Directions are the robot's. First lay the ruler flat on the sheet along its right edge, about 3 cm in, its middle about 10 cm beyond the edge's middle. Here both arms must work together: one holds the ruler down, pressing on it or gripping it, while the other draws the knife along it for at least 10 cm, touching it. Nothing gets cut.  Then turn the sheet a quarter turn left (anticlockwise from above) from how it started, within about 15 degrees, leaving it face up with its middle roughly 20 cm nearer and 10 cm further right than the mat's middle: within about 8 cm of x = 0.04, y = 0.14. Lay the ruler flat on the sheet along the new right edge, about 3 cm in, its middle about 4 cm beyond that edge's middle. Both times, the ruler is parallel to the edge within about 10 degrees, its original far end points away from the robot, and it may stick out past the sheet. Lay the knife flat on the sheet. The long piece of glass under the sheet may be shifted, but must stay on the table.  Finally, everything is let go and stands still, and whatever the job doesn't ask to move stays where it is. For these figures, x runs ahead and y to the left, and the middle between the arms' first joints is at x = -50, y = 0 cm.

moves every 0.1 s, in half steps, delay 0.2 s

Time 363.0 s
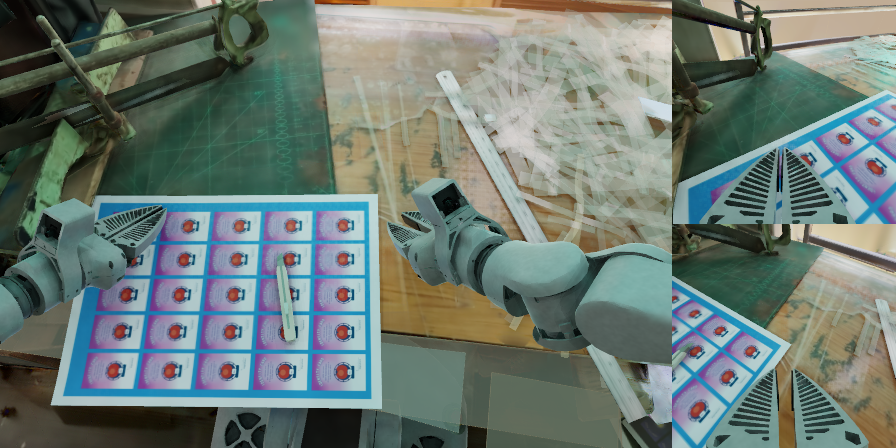C567 R516688328464577553583499556018e605584234 L423693336539560570587500451003e362612201

R478502482 L498508502
R478502482502498504494 L498506504
R474500481504496504494e503516490 L498502504
R476502481504496504500 L501498506
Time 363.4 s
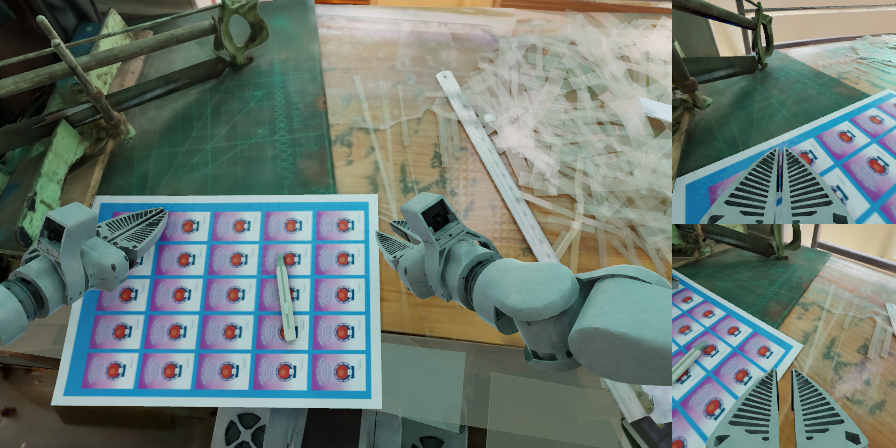C567 R511688325462574555581500558017e605585233 L423695336538561570588500452003e363614200

R476500483504496504500 L500498504
R476498485504496504500 L500498504
R476498483 L502500504
R476500481502498502500 L502500504
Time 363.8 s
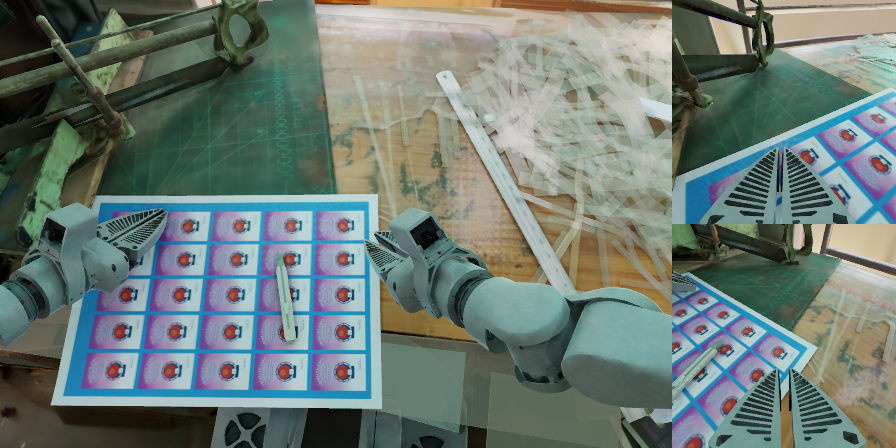C567 R506688321458572555579500561012e605588231 L422695336538561570588500452003e363614200

R476500481504496504500 L500500504
R476502481504496504500 L500500504
R476502481504496504500
R476502481504496504500
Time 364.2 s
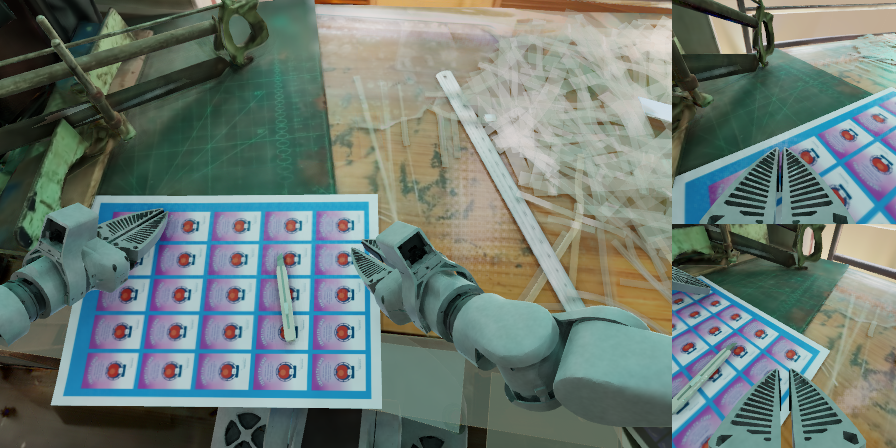C567 R502688317455570556578500563012e605589231 L422696336538561570588500452003e363615200

R476502481 L500500504
R476502481502496504500
R474500481504496504500e499518492
R474502481502496504500 L502502500
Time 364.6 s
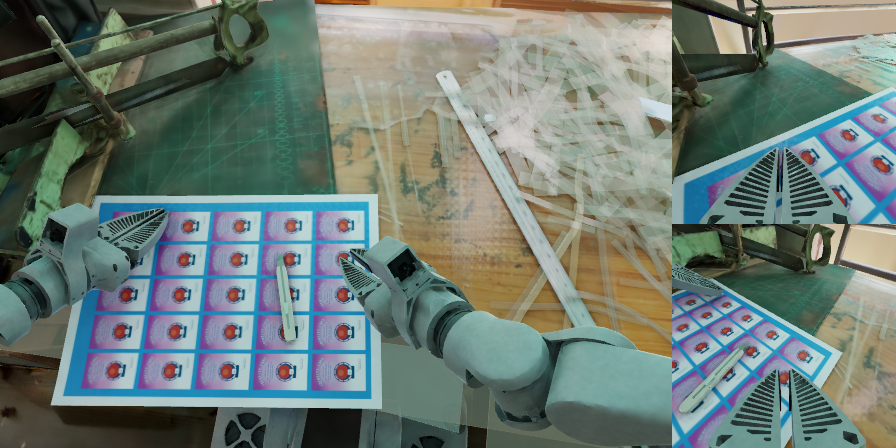C567 R497688314453567557577499564012e605591230 L422696337538560570588500452003e363615201

R476500483502496504500
R478506486504496504495
R481512488504498504495 L498502500
R486518487
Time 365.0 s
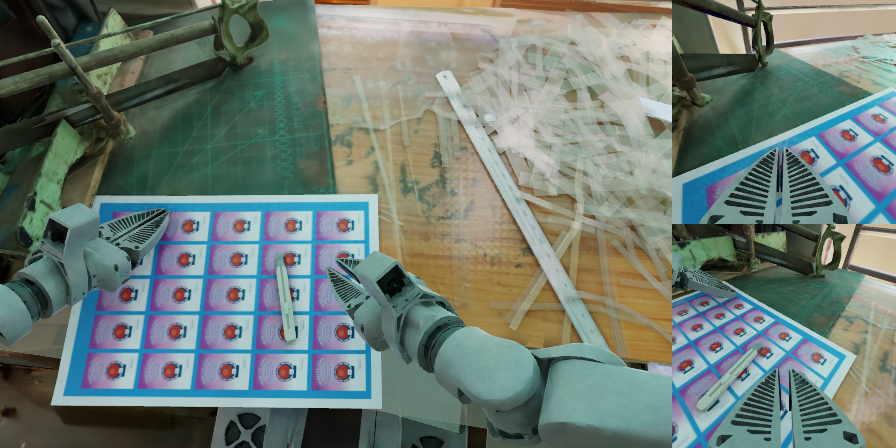C567 R492689310449565557574500567010e605594230 L423696337539560570588500452003e364615201

R489518489500498500500 L500504500
R489516491
R489514493502498502500
R491512493
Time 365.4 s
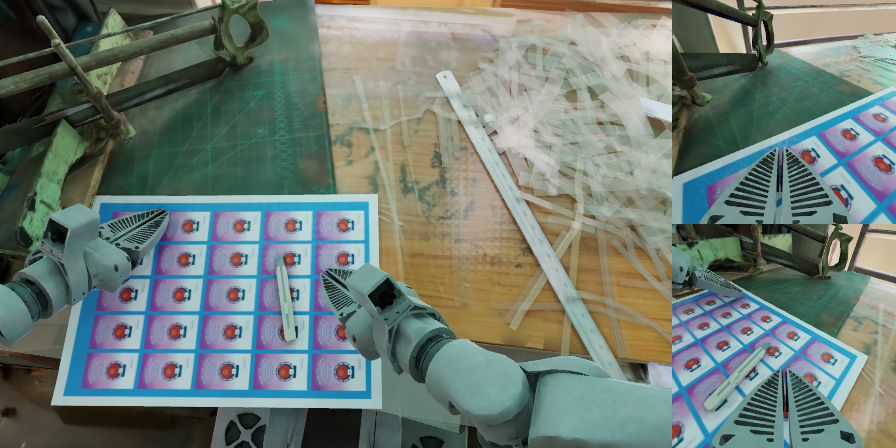C567 R489691308448563557574500568003e604596230 L423696337538560570588500452003e364615201

R493512493
R493510495
R494508497502498502500
R494508497 L500502500
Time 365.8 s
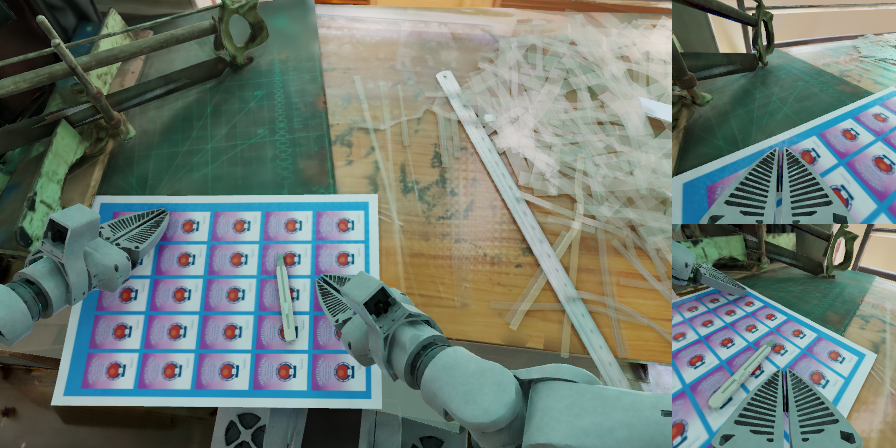C567 R487694307447562557573500568003e603598230 L423697337538560570588500452003e364615201

R495508494
R495508494
R496506498
R498504498
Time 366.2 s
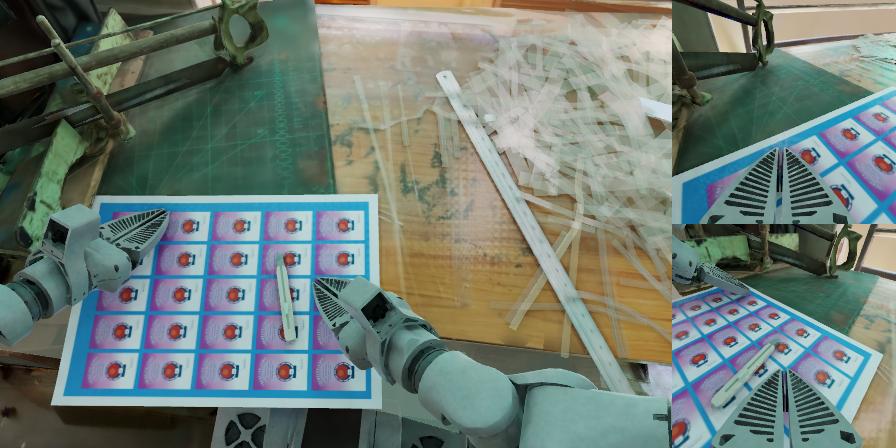C567 R486695306446561557572500569003e602599231 L423697337538560570588500452003e364615201

R500504500e499508494 L500502500
R502504502
R502506502
R500506502 L500502500
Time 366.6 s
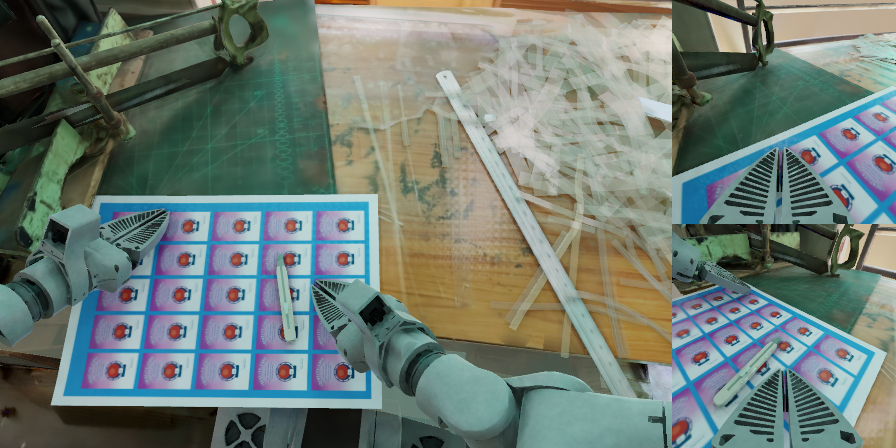C567 R486696305446561557572500569003e602600230 L423697337538560570588500452003e364615201

R498504504 L500504500
R499500506
R498498504 L500504500
R500500504 L500504498
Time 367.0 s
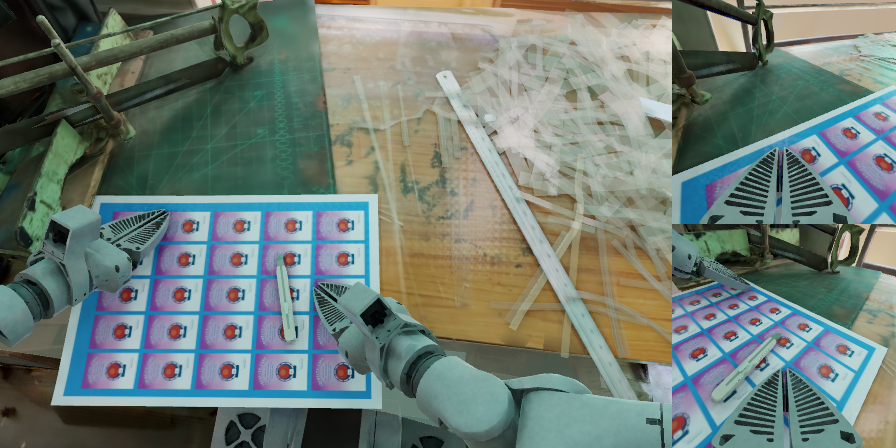C567 R486697305446562557572500569003e602601230 L423697337538560570588500452003e364615201

R500502502 L500504498
R500504502 L500506496
R502506502 L498508496
R504506500 L498508496
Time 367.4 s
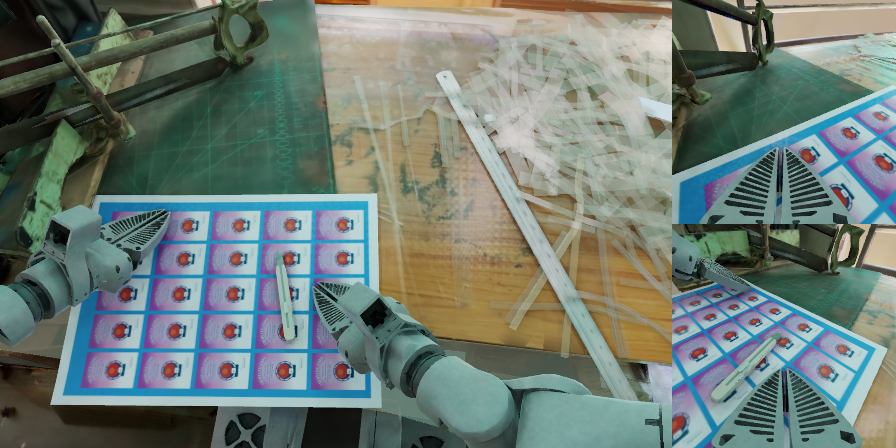C567 R486697305446561557572500569003e602602230 L423698337538560570588500452003e364615201

R504506500 L499506494
R504504500 L499506494
R504504500 L499508494
R504504500 L499508494
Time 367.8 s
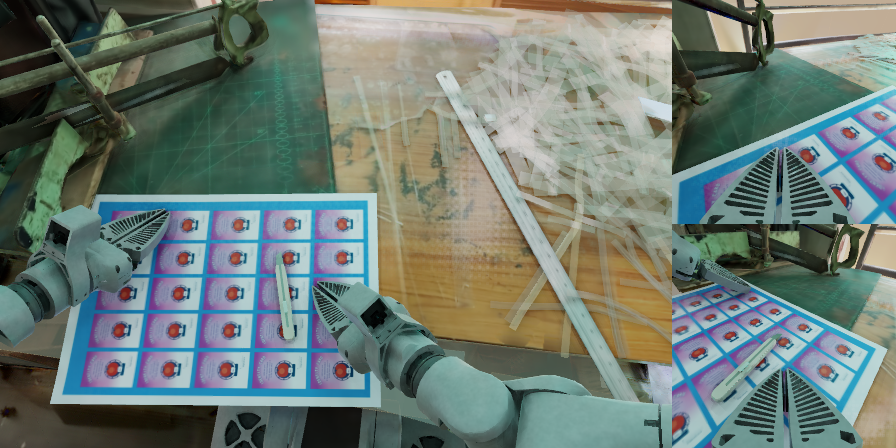C567 R486697305445561557572500569003e602602230 L423698337539559571588500452003e364616201

R502504500 L499506494
R502504500 L499506494
R504506500 L499506494
R504506500 L500506496
R509504505 L502506498
R514504513 L504506500
R516504518 L508506501
R521506522 L508506503
R523506522 L508506503
R523506522 L508506501
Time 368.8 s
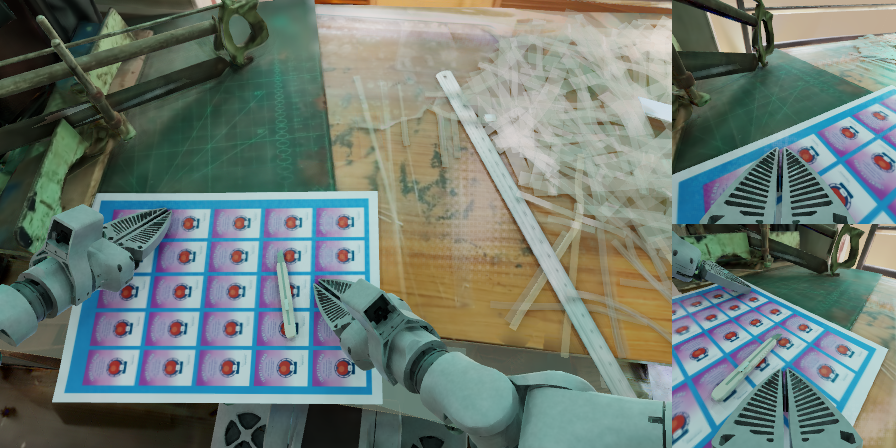C567 R487697307444561557572500570003e602601230 L424698338538559571588500452003e364616202

R523506522 L506506501
R523506524 L506506501
R525506523500504498500 L506506503
R525506523 L506506503
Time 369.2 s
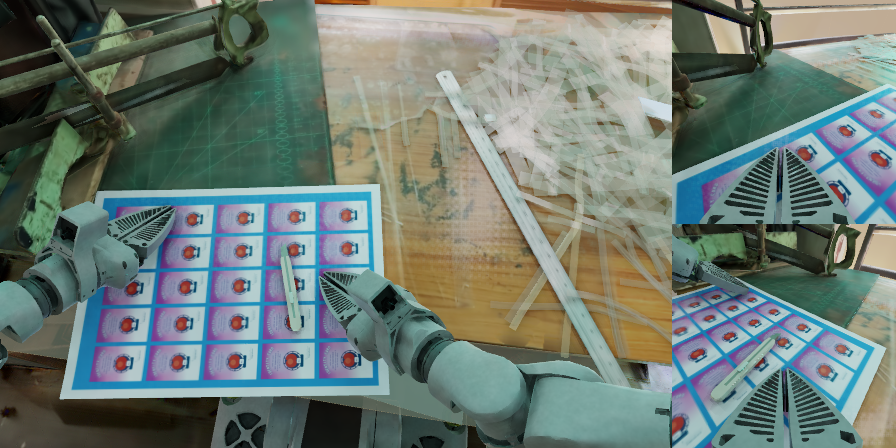C567 R489697310444561557572500570003e602601230 L425698339539559571588500452003e364617203

R500500500500500500500 L500500500500500500500
R500500500 L500500500
hold
R506504503
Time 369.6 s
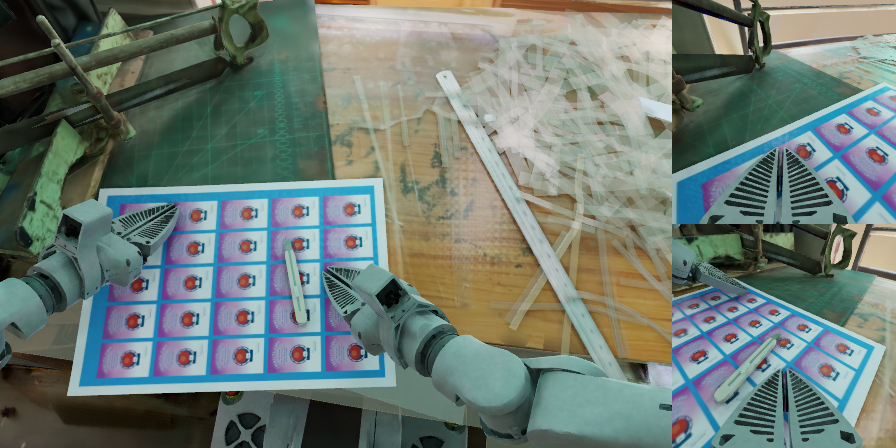C567 R489697311444560557572501570003e603600229 L426698339539559571588500452003e365617203

hold
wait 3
R503502508 L502502502
R506506513 L503502506
R505504511 L502500504
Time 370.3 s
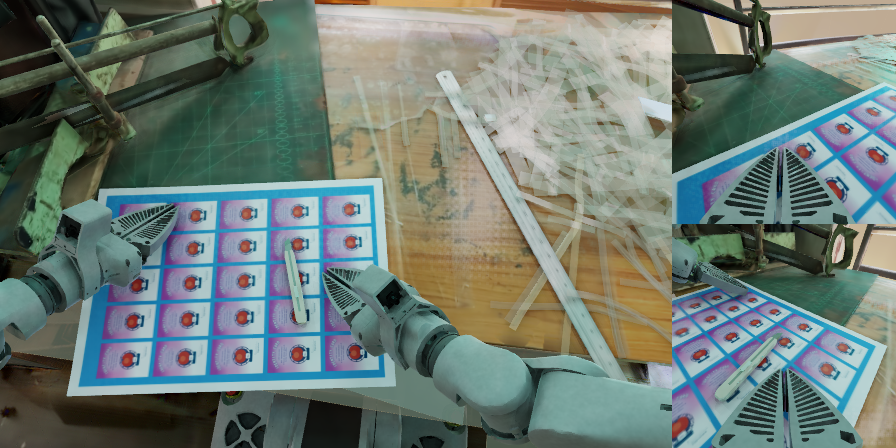C567 R490697311444560557571501570003e603600229 L426698339539559571588500452003e365617203

R508504513500502498500 L502500504
R510504517 L502502504
R513504523 L503502506
R513504523 L501500506
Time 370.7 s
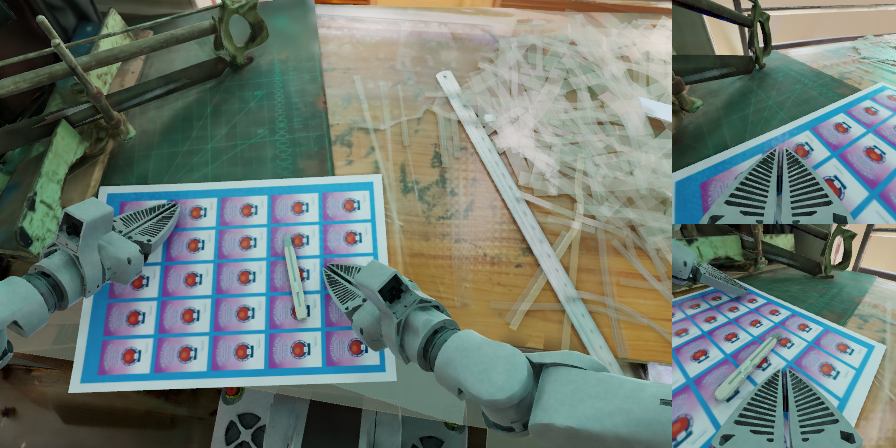C567 R490697313443560557571501570003e602600230 L426698340539559571588500452003e365617204

R513506523498504498500 L501500506
R513504523 L501502508
R513504523 L501502508
R514504520 L501500506
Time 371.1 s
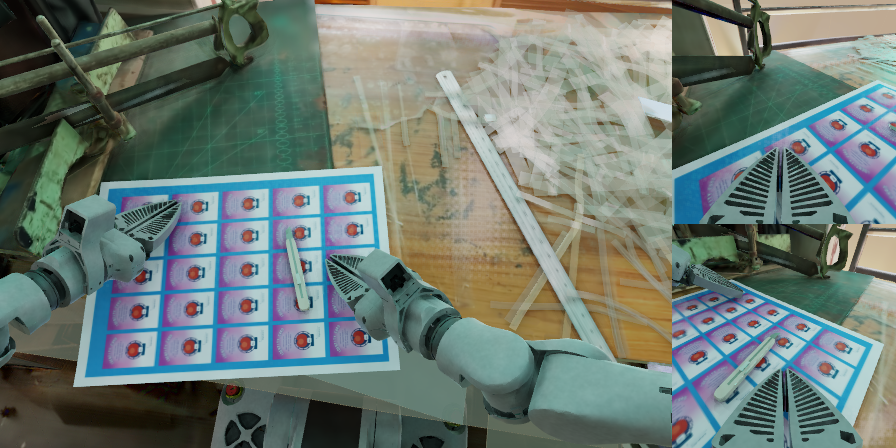C567 R491697317444560557572501570003e602600231 L427698341539559571588500452003e365618205

R512506521 L500500504
R513504523 L501502506
R513504523 L501502506
R513504523500504498500e496508500 L499500506
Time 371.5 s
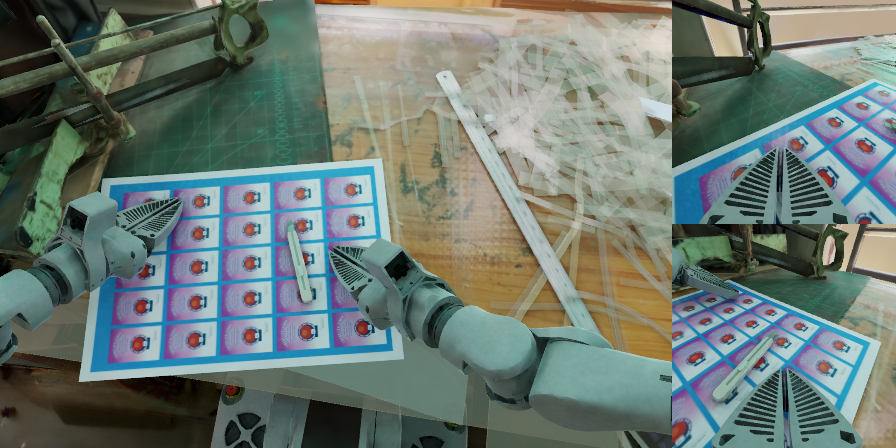C567 R492697320444560557572501569003e601600232 L427698342539559571587500452003e365618206

R513506523e496508500 L498502504
R510506517 L499502506
R508504519 L501500506
R508504519 L500500504
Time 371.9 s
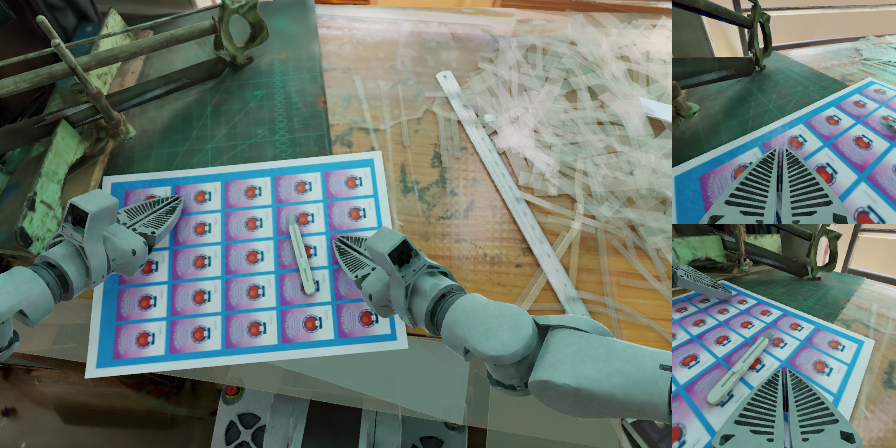C567 R494697325445560558573500569003e601601233 L427698343539559571588500452003e366619207

R510504519 L500502504
R510504521 L500502504
R511504523 L500500504
R510504521498504498500 L500502504
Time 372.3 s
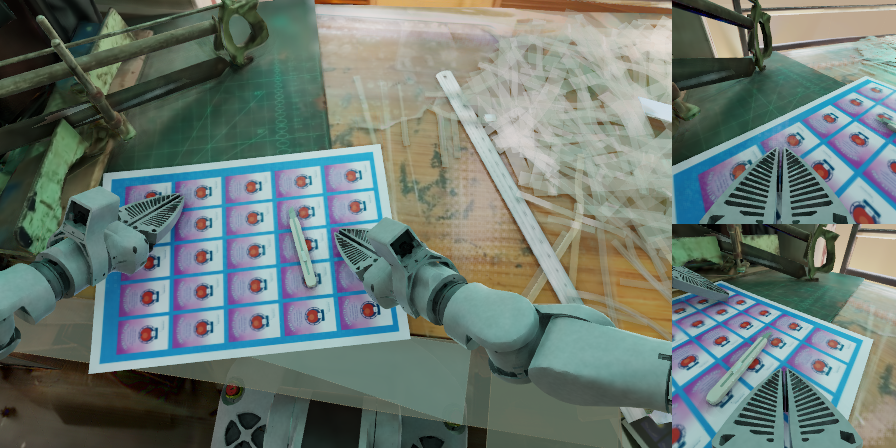C567 R494697328445560558573501569003e600601234 L428698344539559571588500452003e366619208

R510504521
R509506523 L498502502
R509506523 L498502502
R508504521 L500502502
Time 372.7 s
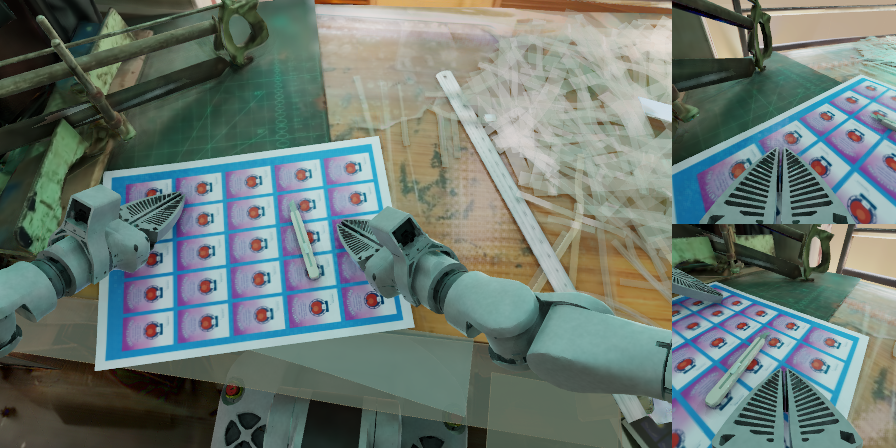C567 R495697332445560559574501568003e599601236 L428698345539559571588500452003e366619209

R508504519 L500500502
R508504521e494510503
R508504521500504498500e494510503 L500502502
R506506515
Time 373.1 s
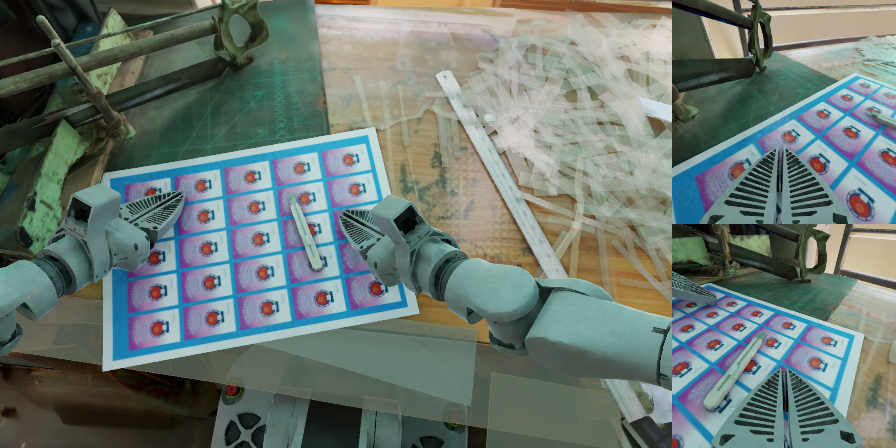C567 R496697337446560559574500568003e598602237 L428698345539559571588500452003e366619209

R502504518
R504506520
R504506518
R502504516
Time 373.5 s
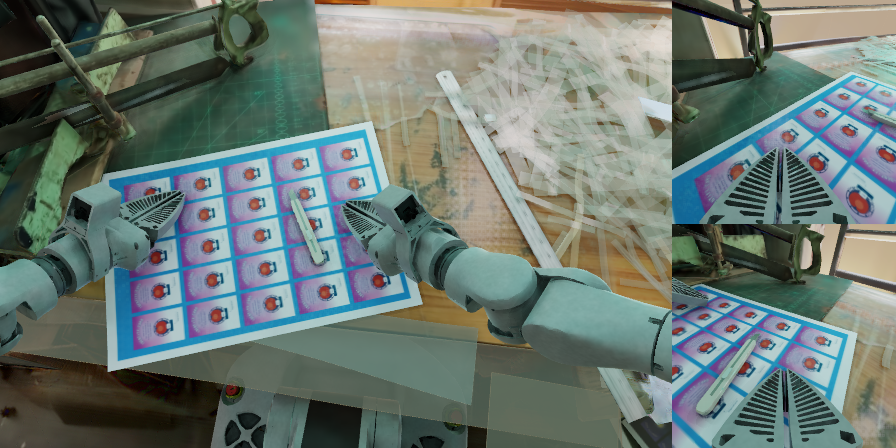C567 R497697340447560560574500567003e597602238 L428698345539559571588500452003e366619209

R501504510
R501506508
R501506510
R501506512
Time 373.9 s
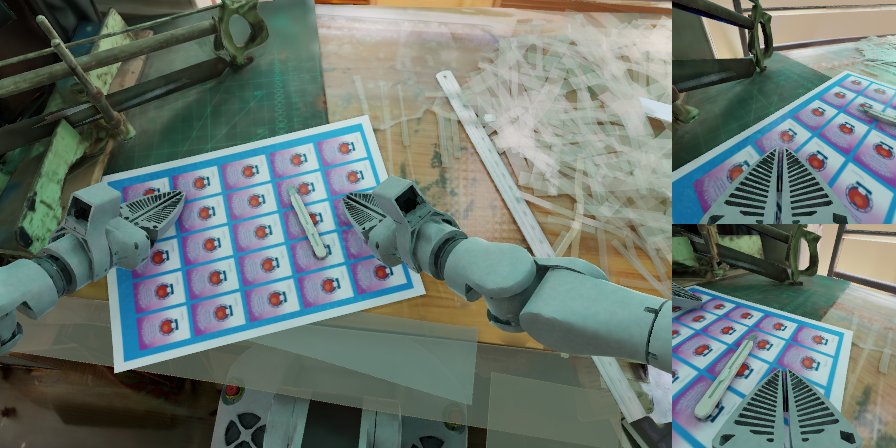C567 R497697343447560560575500567003e596603240 L428698346539559571588500452003e366619209

R501506510
R501506508496502500500 L500500498
R501506508
R501506506
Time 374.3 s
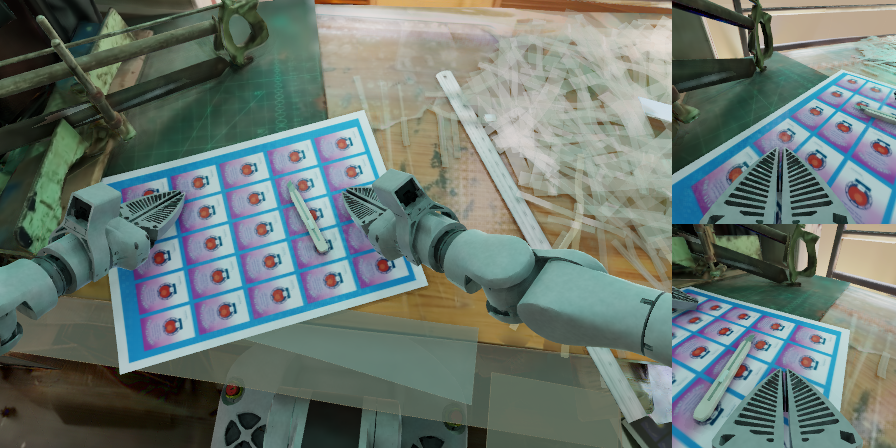C567 R497697346447560560575500567003e595603241 L428698346539559571588500452003e366619209

R500506504
R500506504 L500500498
R500506504
R502506502 L500500498
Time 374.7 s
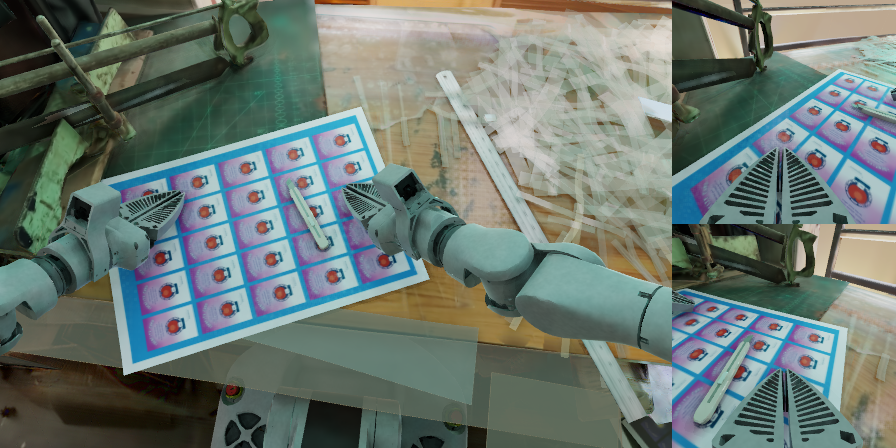C567 R497697347447560560575500566003e594603242 L428698345539559571588500452003e366619209

R502506502 L500500498
R500506504
R500506504498502498500 L500500498
R500506502e498510496
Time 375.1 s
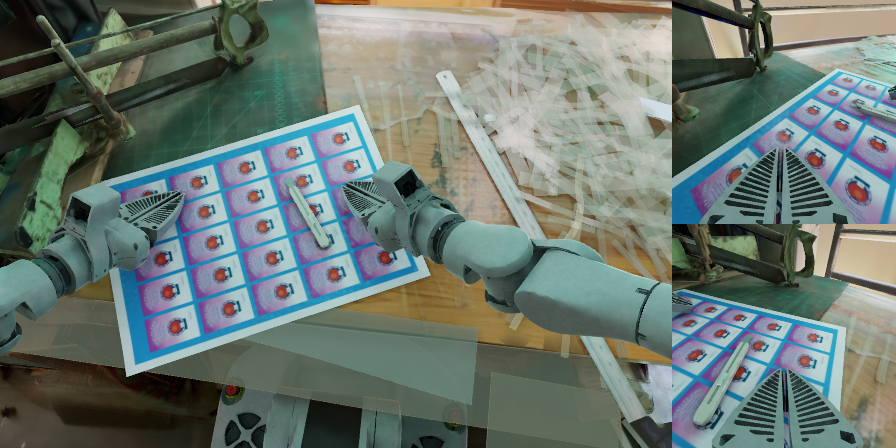C567 R497697348447560560575500566003e594603242 L427698345539559571588500452003e366619209

R500504502e498510496
R502506500 L502500498
R502506502
R500506504
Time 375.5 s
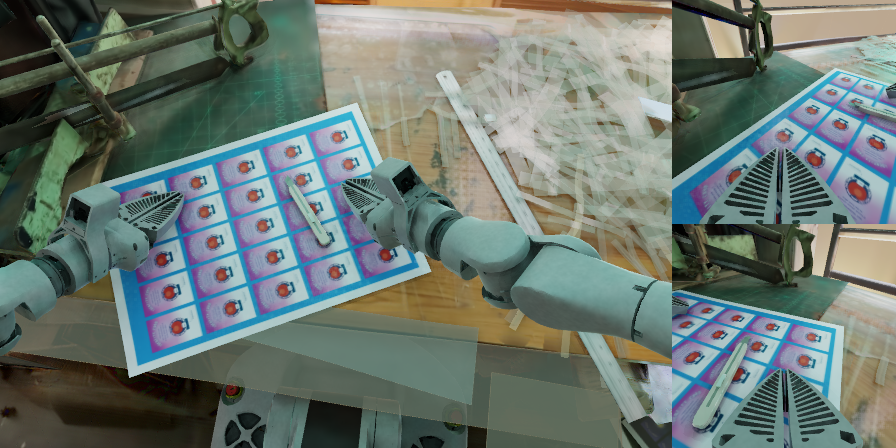C567 R497697349447560560575501566003e593605243 L427698345539559571588500452003e366619209

R500506504
R500504502 L500500498
R500504498
R502506498
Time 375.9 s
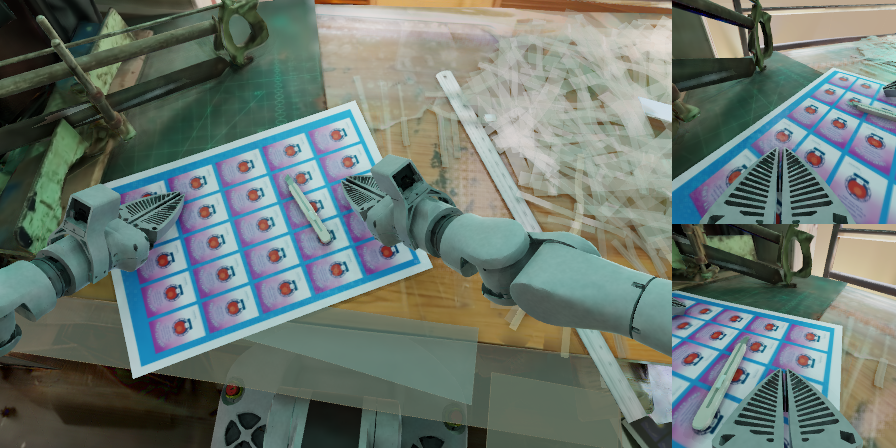C567 R497697351447560560575500566003e592605243 L428698345539559571588500452003e366619209

R502506498
R502506498
R502504498
R502504498
R500504498
R500504498
R504506502500502500500 L504500496
R509506507 L509500489
R511504511 L512500485
R512504513498502498500 L512500483
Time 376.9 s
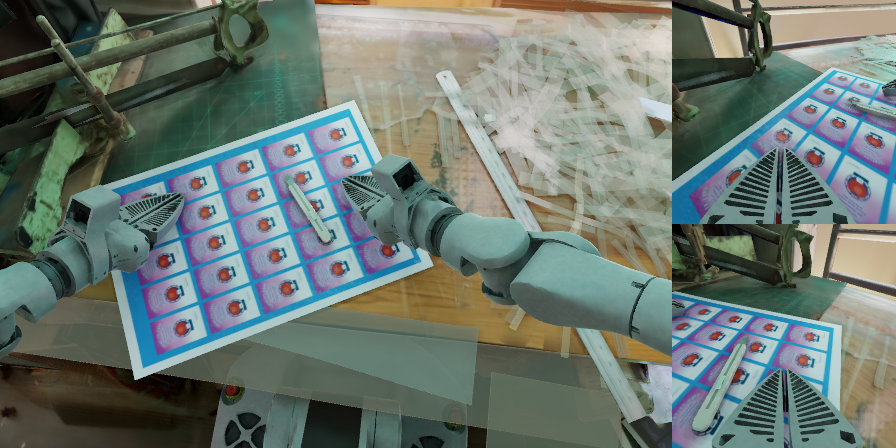C567 R497697351447560560575500566003e592605243 L428698344539559571588500452003e366619208

R510506513 L512502483
R510506513 L510502485
R508504513498504498500 L510500483
R508504513 L510500481
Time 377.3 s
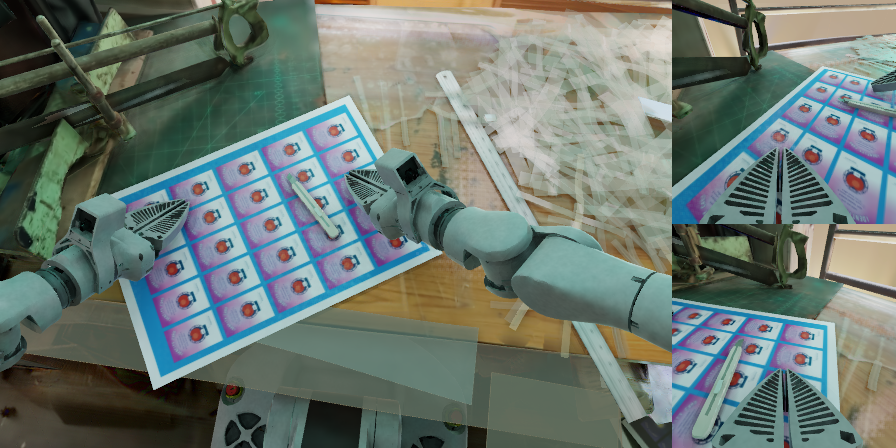C567 R498697354448560561576500565003e591605244 L431698341539559571588500452003e366619205

R508504513 L510502481
R506504513 L508502485
R504504514 L506500485
R502506516498504500500 L506500481
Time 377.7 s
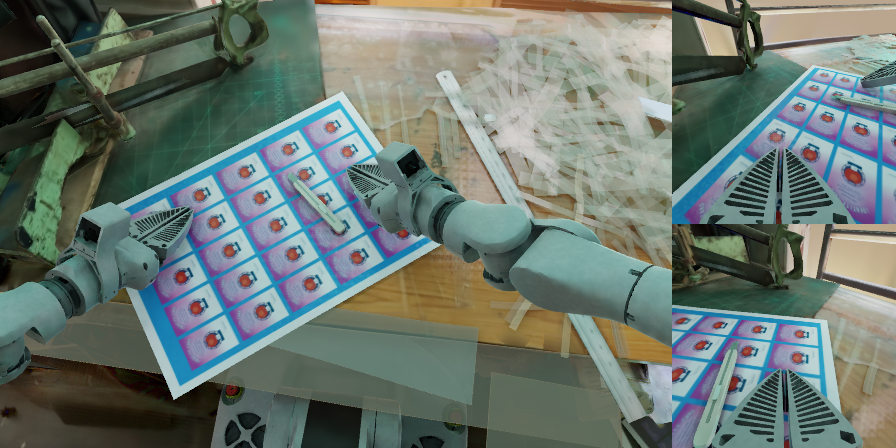C567 R499697356448560561577500564003e590605245 L432698338539559570587500452003e366619203

R500504516 L506502481
R497506512 L506502483
R495506513 L504500483
R491506513 L504500481
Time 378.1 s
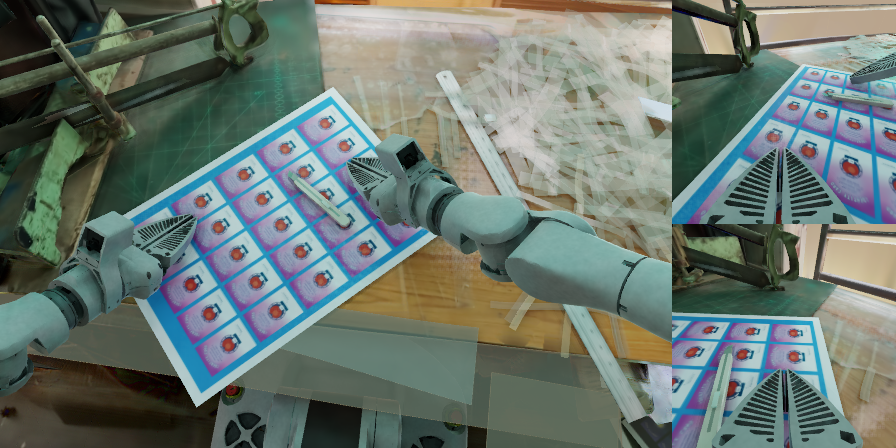C567 R499697360449560562577500563003e589606246 L434698334539559570587500451003e366619201

R489506513498502498500 L504502481e506508479
R489506511 L502502486e506508481
R489506509498504500500 L502502486
R487506510e484514504 L502500484
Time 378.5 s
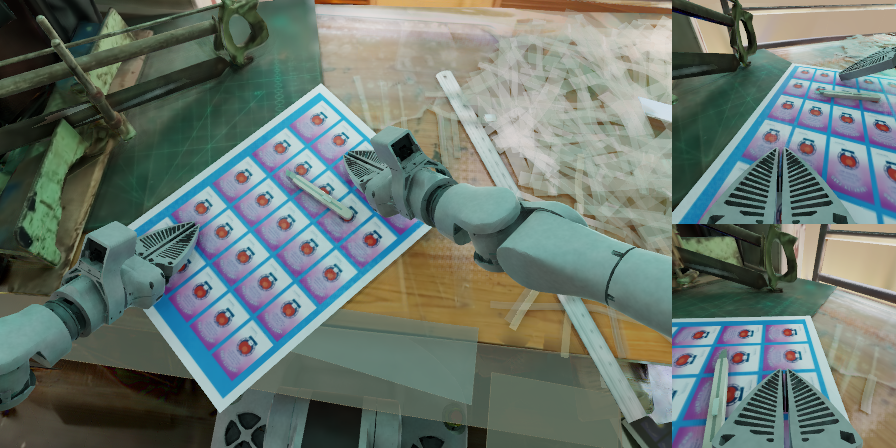C567 R497697363450560562578500563003e586607248 L435698331539559571588500452003e366619198

R485506510 L502500484
R487506508 L500502486
R487506506 L499502490
R486506504 L499500492
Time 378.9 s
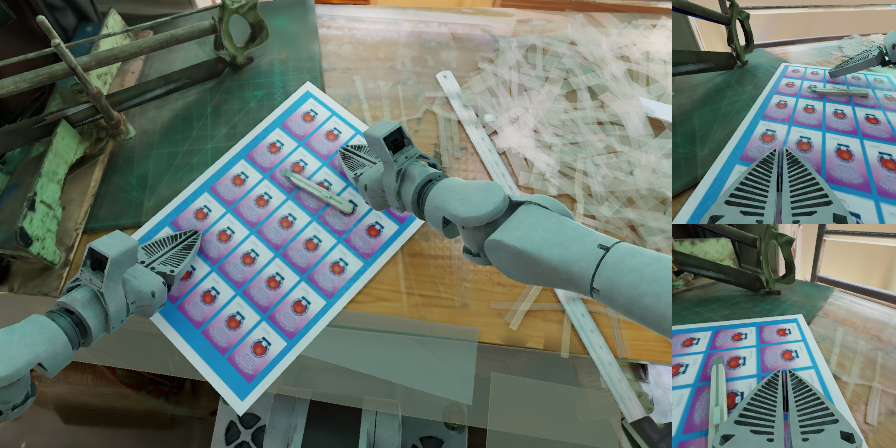C567 R495697366451560563579500561003e584608250 L437698328539559570587500451003e367619195

R486506504 L499500490
R488506501496502500500 L499500492
R488506501 L499500494
R490506501 L499500494
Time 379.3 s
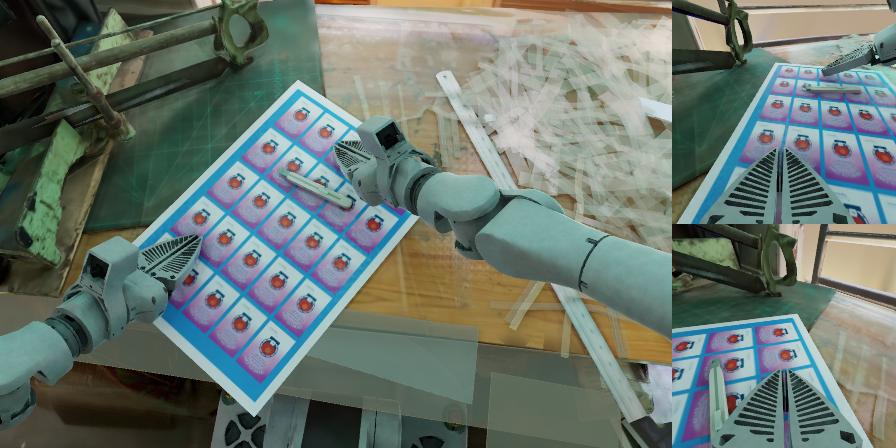C567 R493697368451560563579500561003e581609251 L437698325539559570587500451003e366619193

R492506499 L498500496
R492506499 L498500498
R492506499 L498500498
R492506499 L498500498
